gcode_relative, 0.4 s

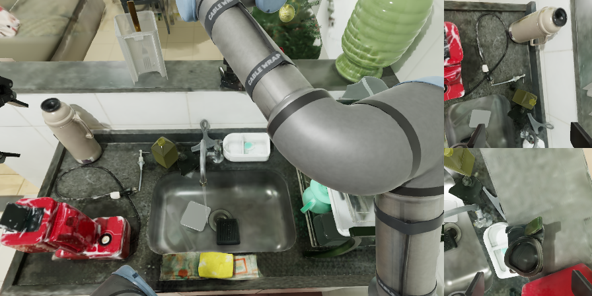R 737 -91 390, 1 0 -100, 94 -33 1, 88. L 367 323 536, 46 -1 -89, 88 -11 45, 87. Camera 83 -30 901, 55 -2 -84, -3 -100 1

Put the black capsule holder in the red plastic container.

T1 G91 G1 X-0.8 Y-0.7 Z0.5
T2 G91 G1 X0.0 Y0.0 Z0.0 A0.0 B0.0 C0.0 S87.2
